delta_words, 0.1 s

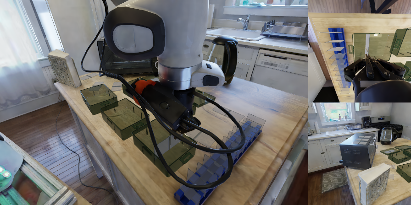R 50 317 328, 2 100 7, -65 -4 76, 2. Camera 384, -2 54 84, 100 4 0

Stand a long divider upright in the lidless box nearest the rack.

R left 1 down 9 tipaway 0 close 2
